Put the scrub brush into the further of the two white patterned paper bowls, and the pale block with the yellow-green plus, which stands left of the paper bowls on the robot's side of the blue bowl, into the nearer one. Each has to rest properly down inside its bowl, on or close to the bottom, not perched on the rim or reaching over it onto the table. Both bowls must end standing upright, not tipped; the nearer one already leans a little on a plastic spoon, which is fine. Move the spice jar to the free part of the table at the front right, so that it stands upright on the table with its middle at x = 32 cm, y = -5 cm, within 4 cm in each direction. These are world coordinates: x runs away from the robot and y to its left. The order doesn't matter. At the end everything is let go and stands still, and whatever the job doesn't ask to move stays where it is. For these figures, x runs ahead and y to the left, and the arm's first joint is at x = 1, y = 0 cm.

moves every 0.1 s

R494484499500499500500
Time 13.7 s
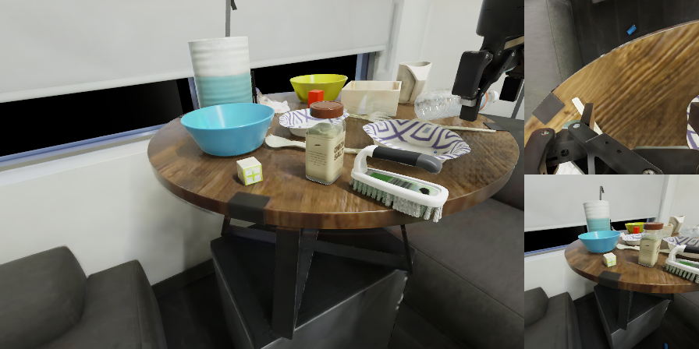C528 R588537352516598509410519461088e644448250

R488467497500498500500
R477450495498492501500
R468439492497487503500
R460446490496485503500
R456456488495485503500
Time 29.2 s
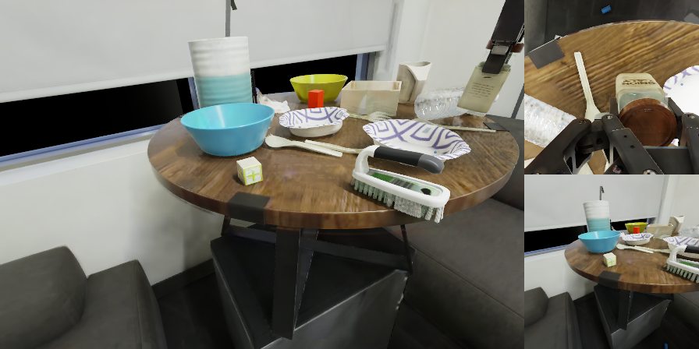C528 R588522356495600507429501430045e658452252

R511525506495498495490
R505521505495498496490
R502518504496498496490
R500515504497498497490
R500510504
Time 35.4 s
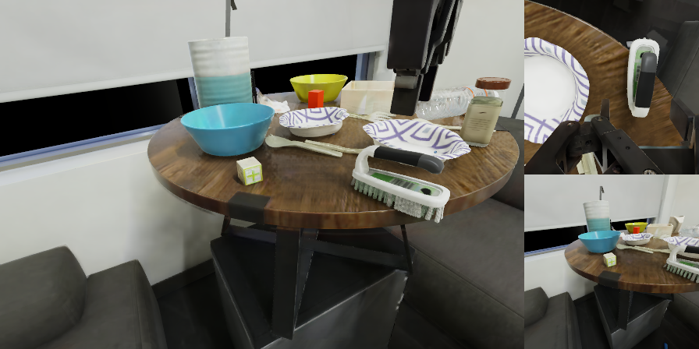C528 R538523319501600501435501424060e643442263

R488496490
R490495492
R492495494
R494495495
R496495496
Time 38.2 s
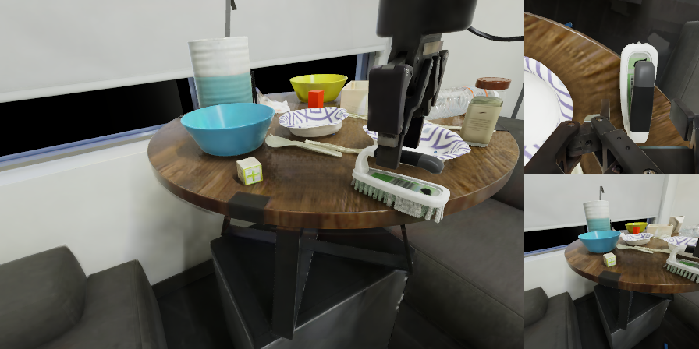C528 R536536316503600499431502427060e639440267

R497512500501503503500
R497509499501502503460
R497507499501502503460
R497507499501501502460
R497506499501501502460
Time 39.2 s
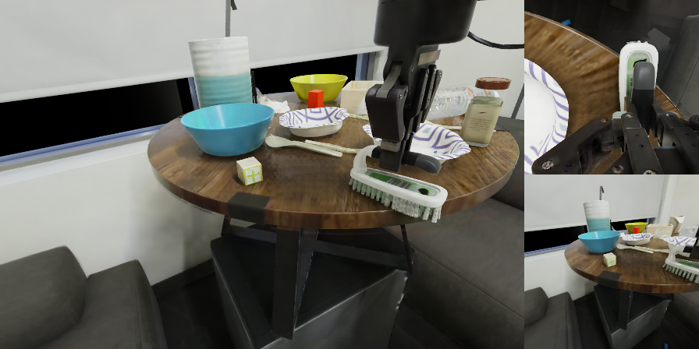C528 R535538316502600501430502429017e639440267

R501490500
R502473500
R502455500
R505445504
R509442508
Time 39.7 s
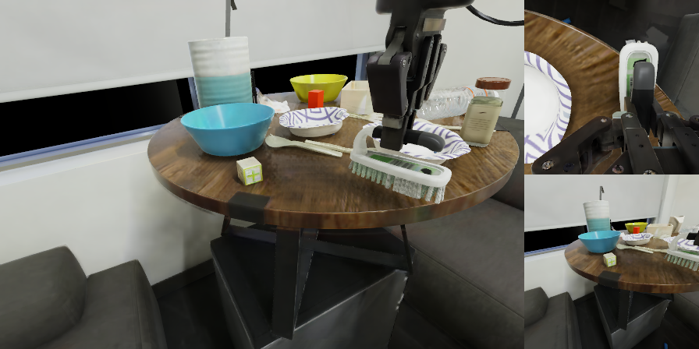C528 R534530316501600501430501429017e640441266

R513445512
R516449515
R514463513
R511476510
R509486507
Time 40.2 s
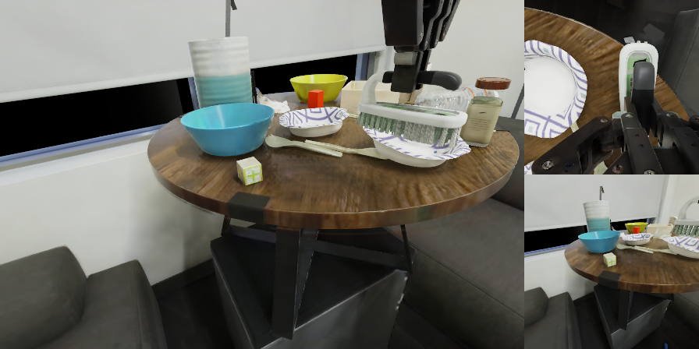C528 R536517319500600500428500431017e643442264

R508491505500497498490
R508491505500497498490
R508491505500498498490
R507492504
R504494503
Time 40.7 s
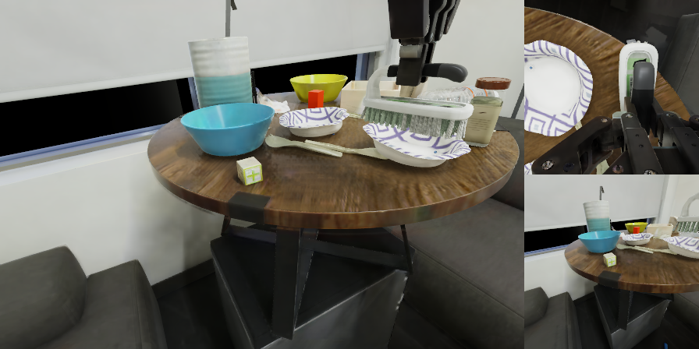C528 R537516320501600500429501429017e642442264

R502496501
hold
hold
hold
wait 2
R498502514501503501490
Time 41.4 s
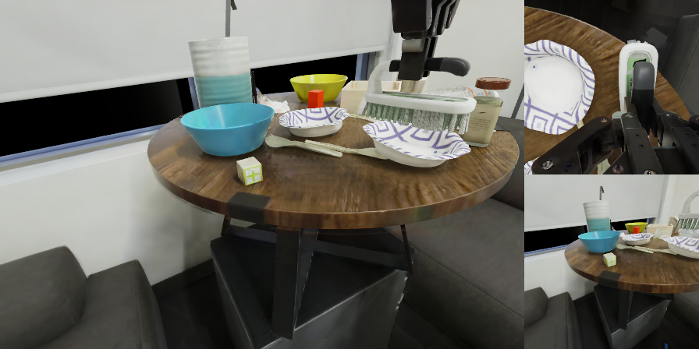C528 R538515321501600500429501429017e642442264

R495502529502506501490
R493502533502507501490
R488502540501508502490
R483503544501509502490
R480504547501509502490
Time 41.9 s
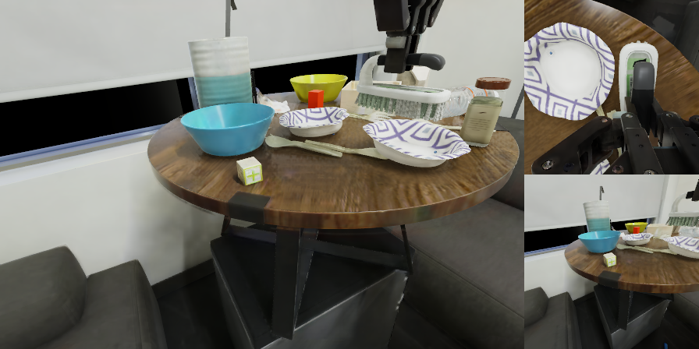C528 R538514332500600503425502434017e639441266

R479504550501510501490
R478505552501510501490
R478504551501510501490
R478505551500510502490
R478504551501510502490
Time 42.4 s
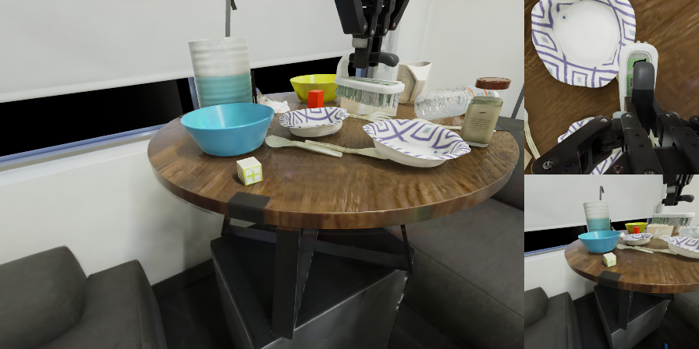C528 R535515350500600504418502442017e630438275

R478504550501510502490
R478504551501510501490
R477505552501510501490
R477505551501510502490
R477508552501511502490
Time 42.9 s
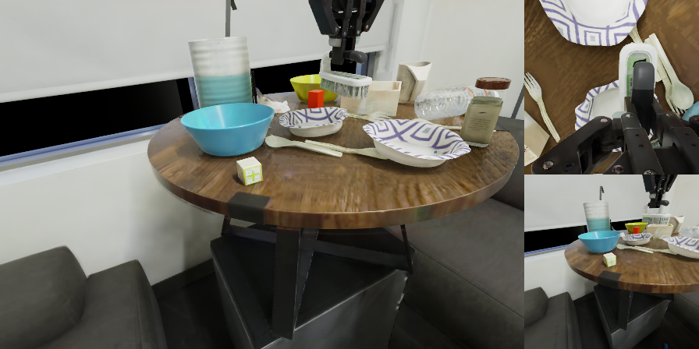C528 R531514367499600506413502451017e622437285

R477510552501511502490
R478510551501510502490
R478522545501510502490
R480530538501510502490
R481535530501509502490
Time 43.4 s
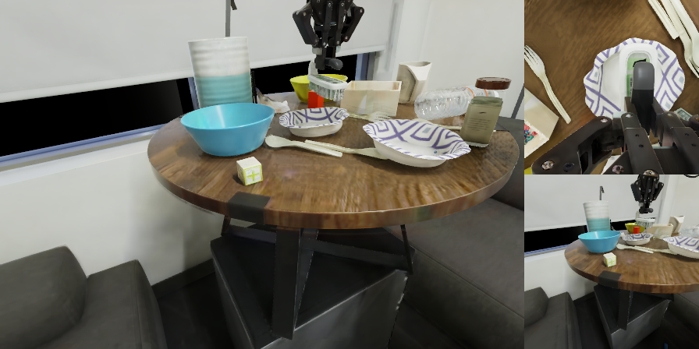C528 R527519382499600507408502461017e615438295

R483531522501508501490
R486527514502508501490
R488523508502507502490
R489521505502507502490
R491521502502506502490
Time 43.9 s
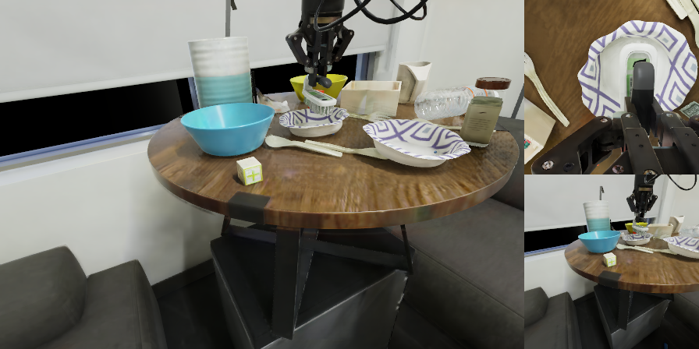C528 R525527387499600508405502467017e612439300

R492517501502505501490
R493517500501504501490
R492516499501503501490
R492518499
R492517499
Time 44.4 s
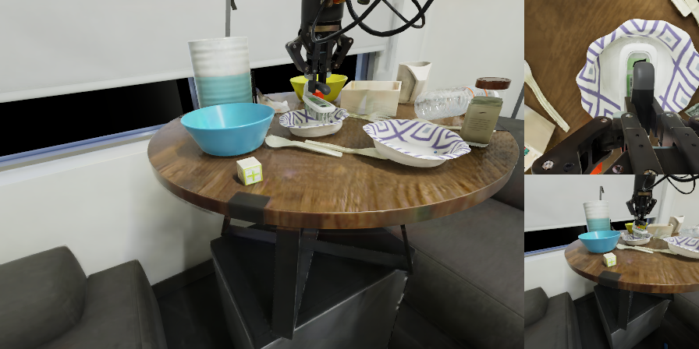C528 R525530387499600509405502470017e612439301

R492517499
R492514499
R492512499
R493511499501502501540
R493510499501502501540
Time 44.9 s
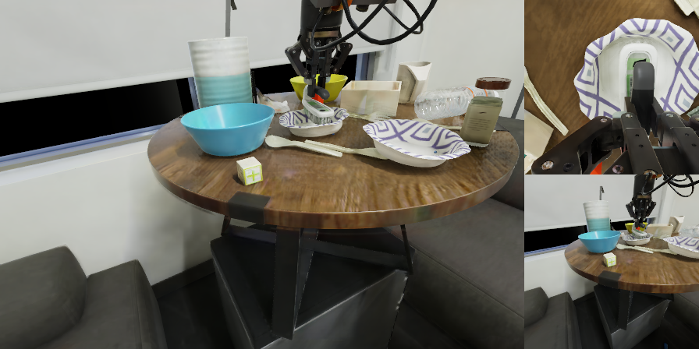C528 R525532388499600509405502470022e611439301

R493509498501501501539
R495507497501501501530
R497504498500500500520
R499501499500500500510
hold
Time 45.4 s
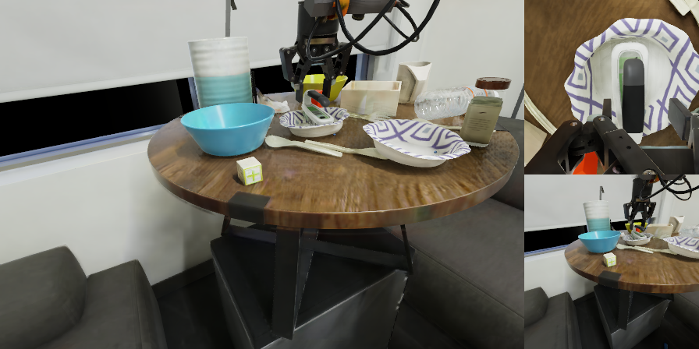C528 R523534387498600510404501471057e611440302

hold
hold
R501479500
R501459500
R494446488499498500500
R488441474497497499500
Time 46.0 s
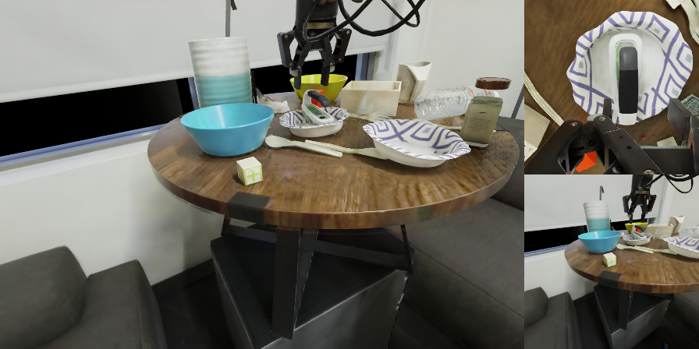C528 R522526387498599511404501471056e611439301

R482459461496495499500
R477479453495495499500
R475496451495496499500
R476504451494496499500
R476507452494496499500
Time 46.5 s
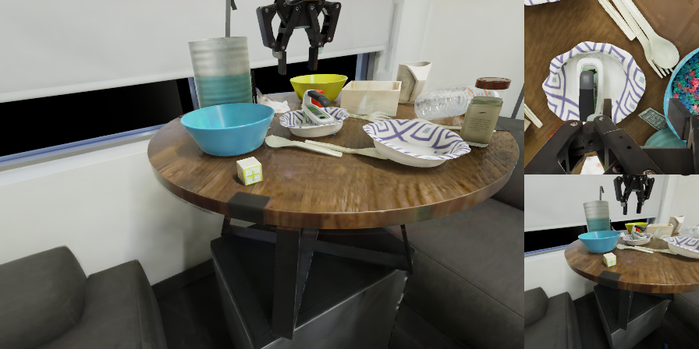C528 R513519373499599510406502465056e611439297

R477508452494497499500
R477509452494497499500
R477509452494497499500
R477509453493497499500
R477509453493497499500
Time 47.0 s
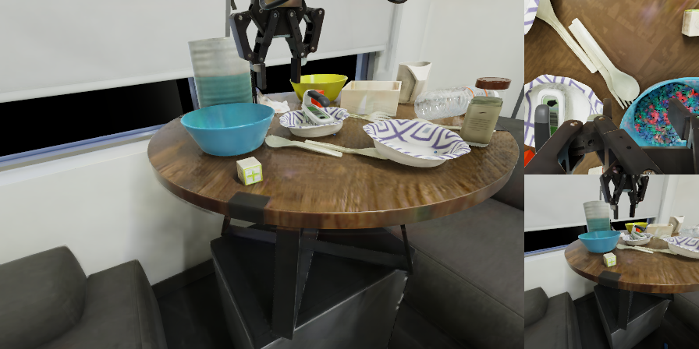C528 R504522357499600508408502460056e609439295

R477509453493497499500
R477508455494497499500
R483506465494497499500
R485504470494498499500
R486502476494498499500
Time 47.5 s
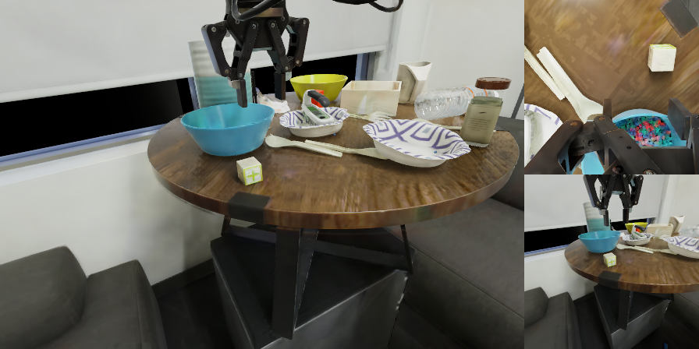C528 R497525344500600505410502456056e607439295

R487502477495499499500
R487501478495499499500
R489501480495499499500
R491500483495499499500
R492499485495500499500
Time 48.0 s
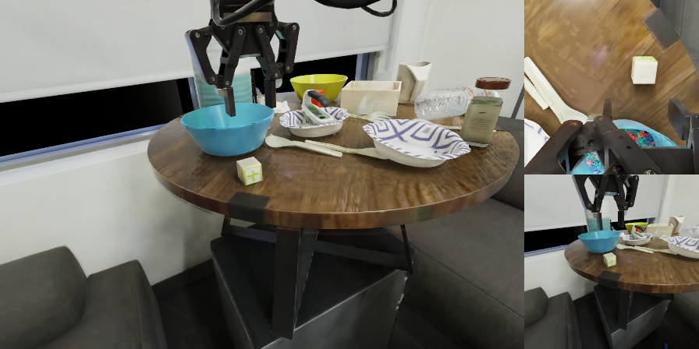C528 R493526338500600504411502455056e605440295

R493499486495500499500
R493499486495500499500
R494499486495499499500
R495499488495500499500
R497498490495500499500
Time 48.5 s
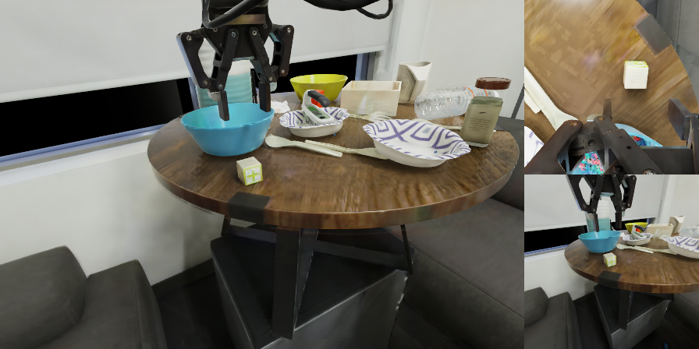C528 R492527336500600504411502454056e604440295

R498498491496500499500
R499497492496500499500
R499497492496500499500
R499497493496500499500
R499498494496500499500
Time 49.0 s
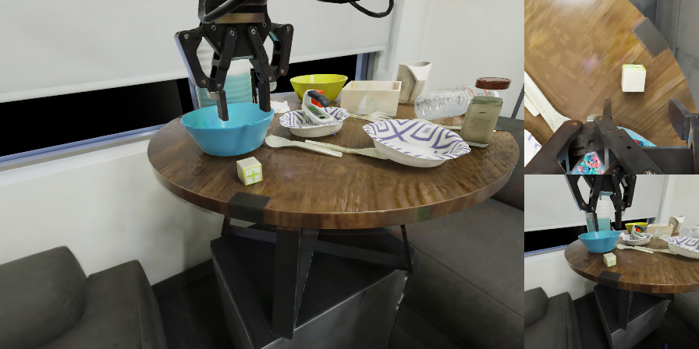C528 R492526335501600502411502454056e604440296

R498499496
R499500498
hold
hold
hold
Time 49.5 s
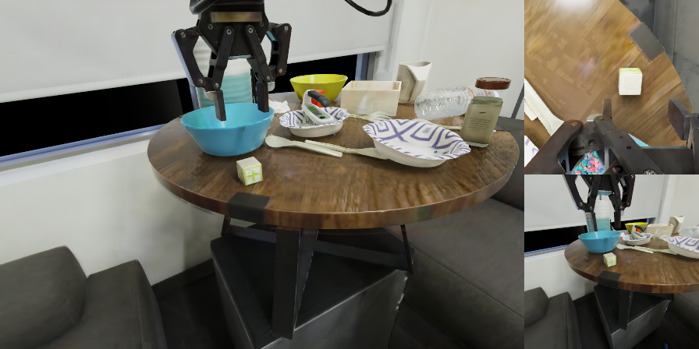C528 R491526334501600500411501455056e603441296

hold
hold
R501513500
R501526500500501500500
R501541500
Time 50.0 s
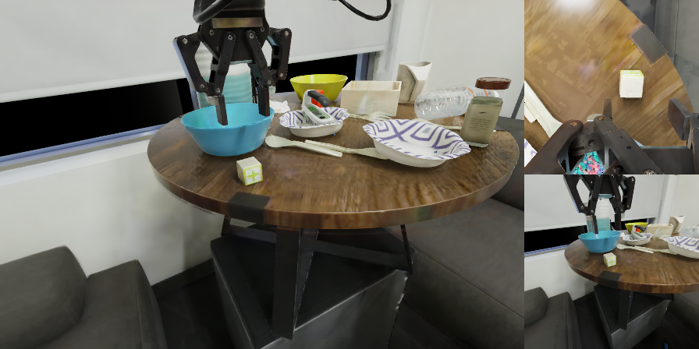C528 R491529334502600499411502454056e602441297

R499551501
R499546501
R500539502502503501500
R500531503503503502500
R501524503504503502500
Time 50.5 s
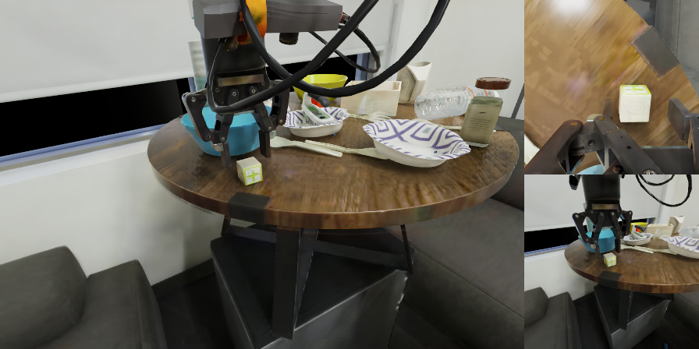C528 R491544333502600496411500454056e599442300

R501519504504503501500
R502514504504503501500
R501510505505502501500
R501507505505502501460
R501506505505502501460
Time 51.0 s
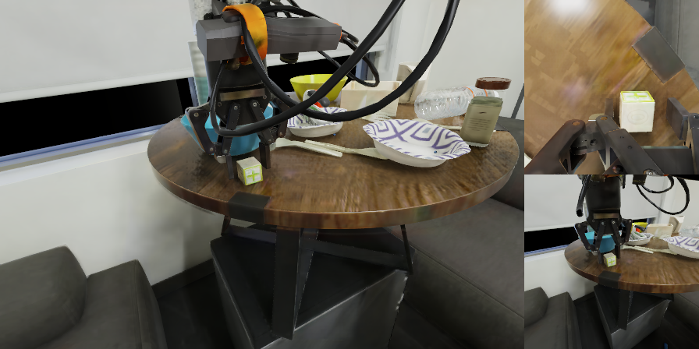C528 R491547333502600496411500455048e598443301

R501505505505502501460
R501505506505501501460
R501505506504501501468
R502505504504501501472
R504497503503501500472
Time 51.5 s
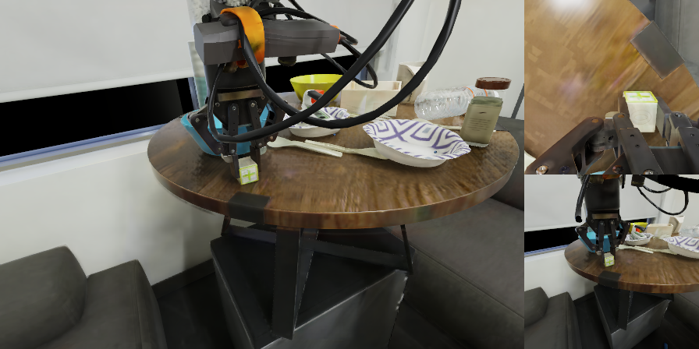C528 R490547333501600499410501456029e598443300

R505490501502501500472
R506473499
R506455498
R507443496
R507436494
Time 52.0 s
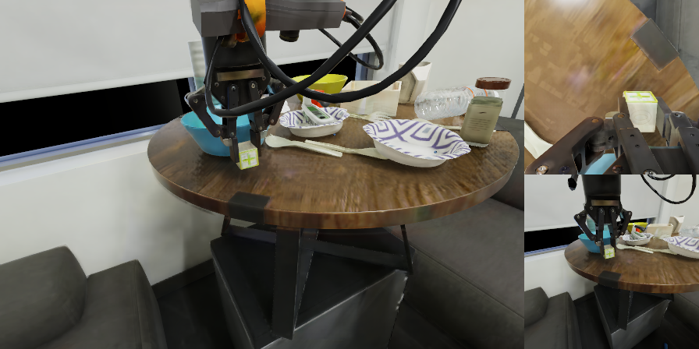C528 R491539334501600502410501457029e601441298

R506451493
R504468492497500499490
R502483492496499499490
R501491492495499499490
R501492492495499499490
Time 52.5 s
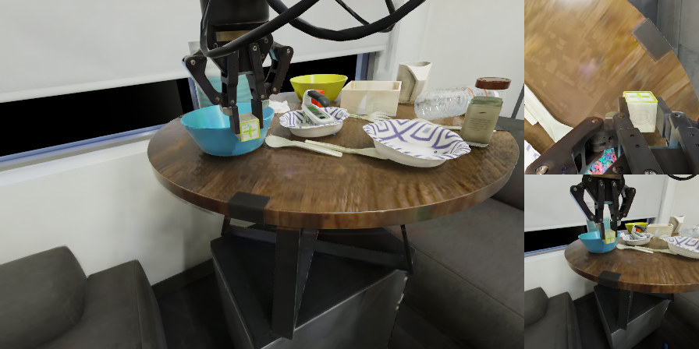C528 R492531334501600504410502457029e604440295

R500492492495499499490
R500492494496499500490
R499494497
R499496499
hold
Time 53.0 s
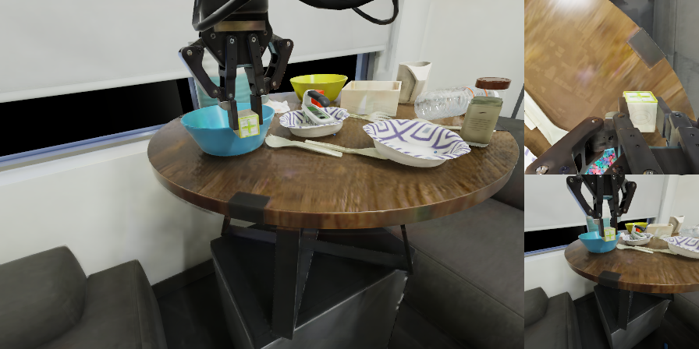C528 R492528332501600500410501457029e604440295

hold
R501501502
R501501501
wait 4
R515501503
R530501505
R534501506
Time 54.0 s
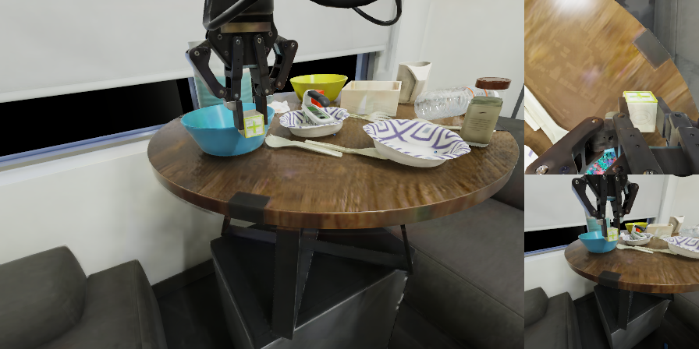C528 R495529333502600498410501456029e605440295

R543499507
R548497506
R553497506
R545498505
R546498505503500502490
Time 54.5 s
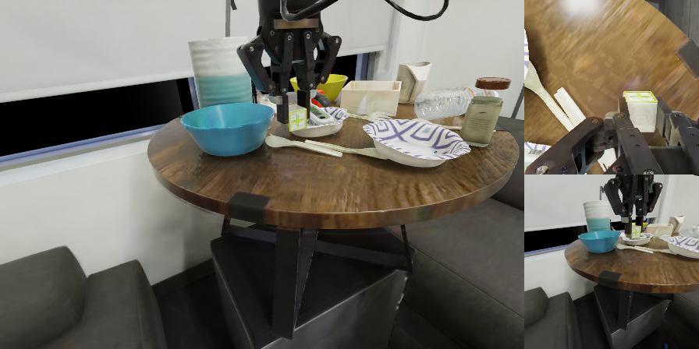C528 R509529337503600498410502456029e614438288

R547499505503500502490
R551500507503500502490
R542500506503500502490
R543499507503500502490
R545499506503500503490
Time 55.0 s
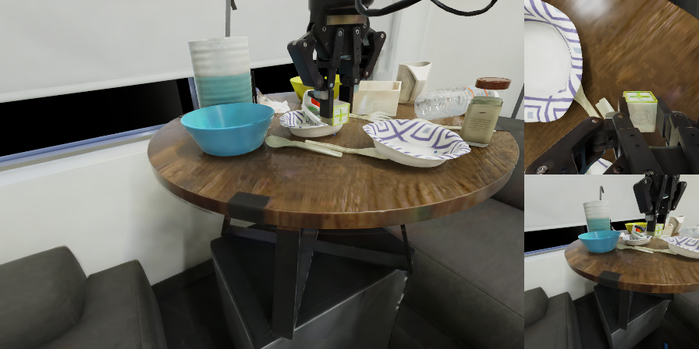C528 R525529339503600498410502456029e623437281

R549500507502500503490
R542500506502500502490
R543500506502501502490
R544500506503500502490
R549500506
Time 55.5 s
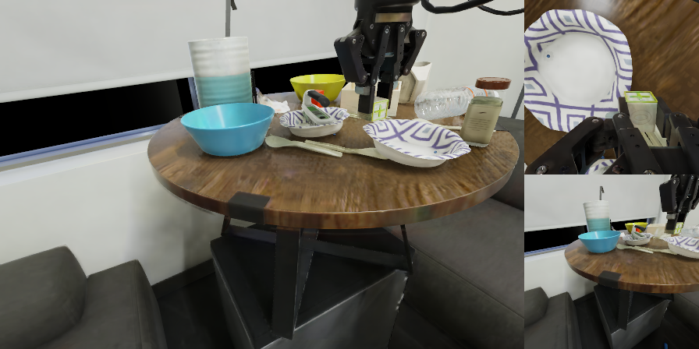C528 R539529343503600498410501456029e632438274

R542500505
R541509504
R537518503
R535524504
R530524506
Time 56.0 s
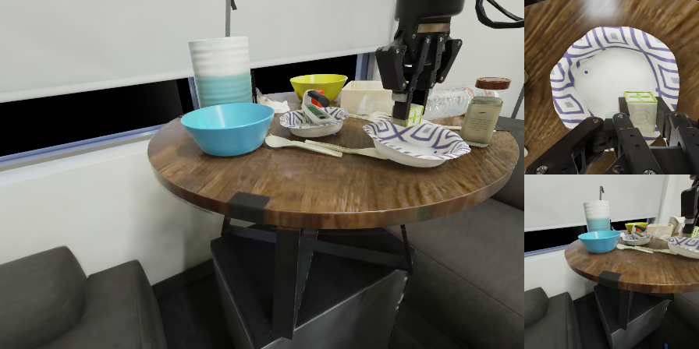C528 R553534344502600497410501456029e638440268

R521523506503500501490
R514520506504500501490
R508517505504500501490
R506515505504500501490
R504510505504500501490
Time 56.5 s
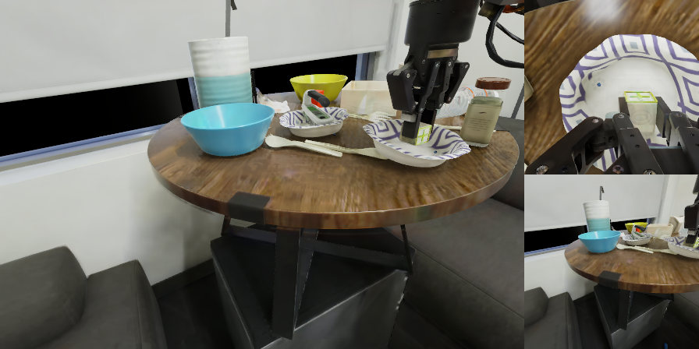C528 R556540344502600497410500457029e639440267

R503508505504499501490
R502508506504499501490
R502509506503499501490
R502509505503500501490
R502509505503500500490
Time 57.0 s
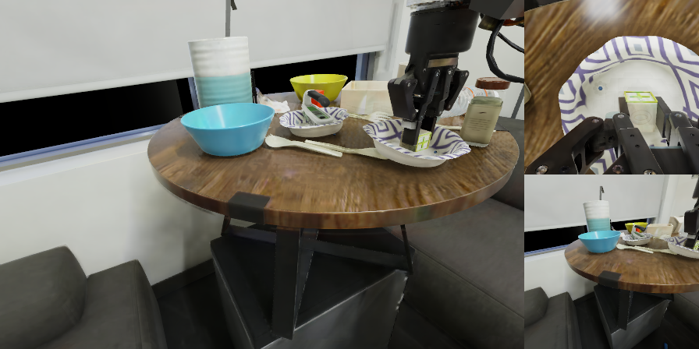C528 R557543344502600497410500457029e639440267

R501507506503500500490
R500506506503500500490
R500505506503500501524
R500504506503500500524
R500504506503500500524
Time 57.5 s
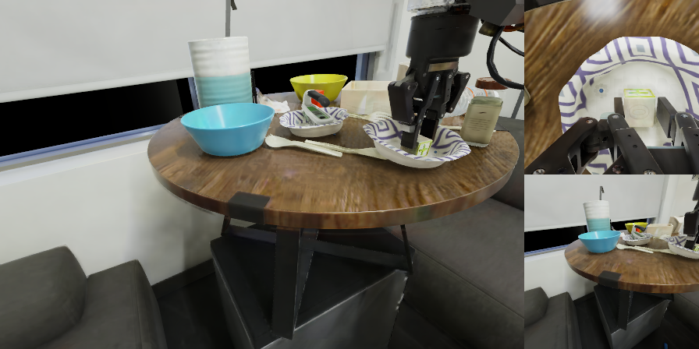C528 R557544344501600498410500457041e639440267

R500503506503500500516
R500503505503500500506
R501502504
R501502503
R501501502
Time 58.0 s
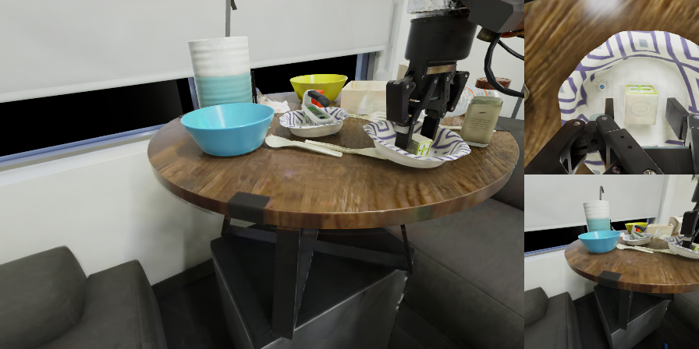C528 R557545345501600500410501456053e639440267

hold
hold
hold
hold
R500484500
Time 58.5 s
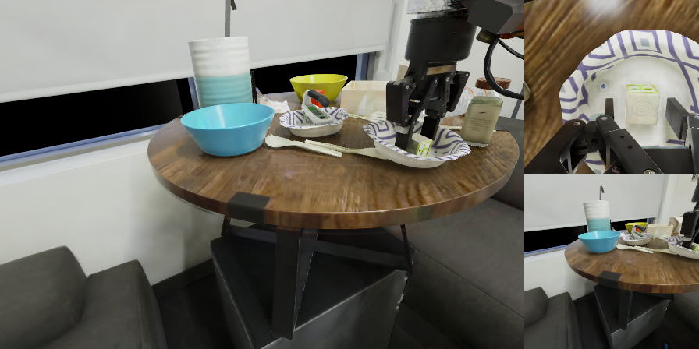C528 R557545346501600500410501457053e639441267

R500469500
R500449500499500500516
R502432498499500500516
R503423497499500500533
R504419497499500500523
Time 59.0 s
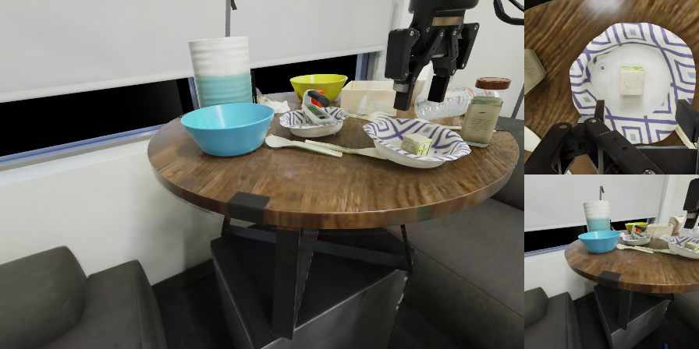C528 R556528346501600501410501457072e641442264

R505441496499499500520
R505464497499499500513
R505484496
R505494496
R505496496497500499500
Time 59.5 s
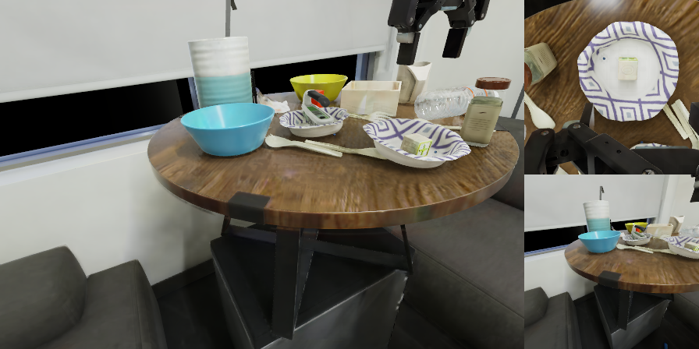C528 R556517346500600502410501457088e642443262

R504496496497500499500
R503495497
R501495498
R500497499
R499499499
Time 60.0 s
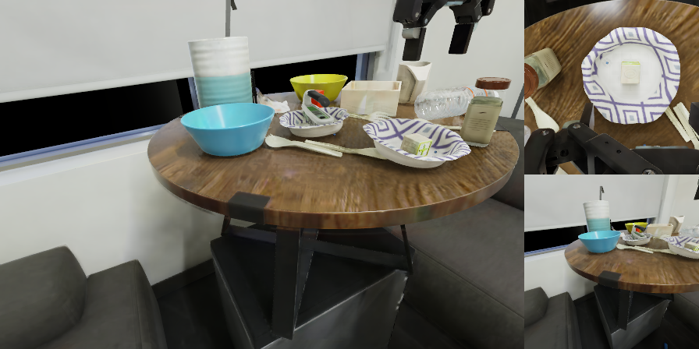C528 R558516346501600500409501458088e643442262

R498500499
R498501499
R498501499
R498501499
R498501499
R498501499
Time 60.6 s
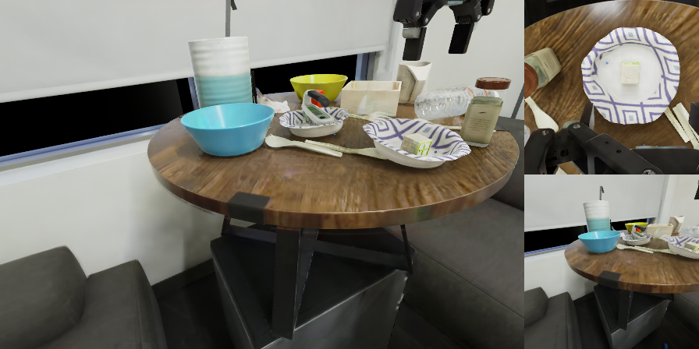C528 R557516346501600500410501457088e643442262

hold
hold
hold
hold
hold
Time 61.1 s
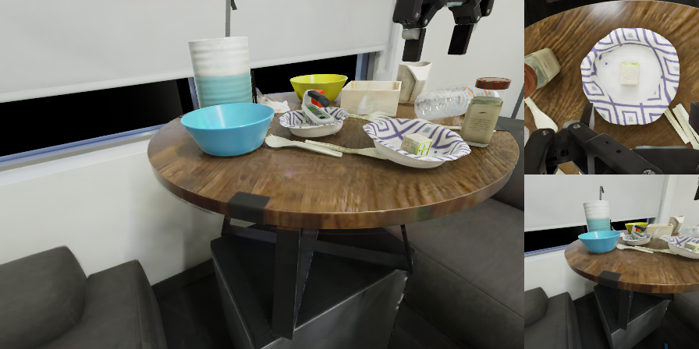C528 R557516346502600500410501457088e643442263

hold
hold
hold
hold
hold
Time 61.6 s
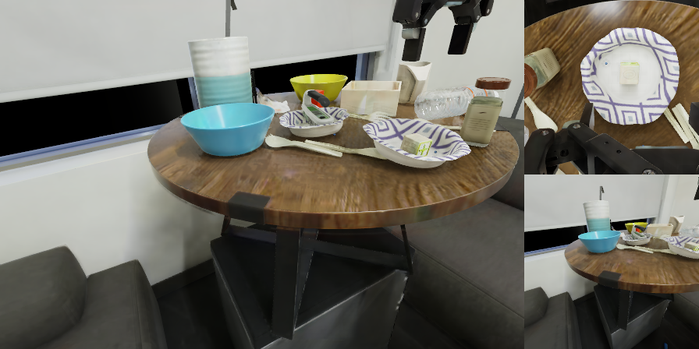C528 R557516346501600500410501457088e643442263

done
